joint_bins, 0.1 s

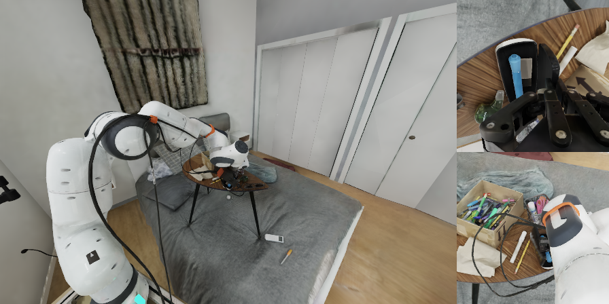R joints -12 15 -8 -116 52 135 -49, 640 -114 90, 42 43 -80, -3 89 46, 10. Camera -80 -462 614, 83 38 -41, 41 -91 -1

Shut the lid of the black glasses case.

124 132 128 132 133 119 126 0
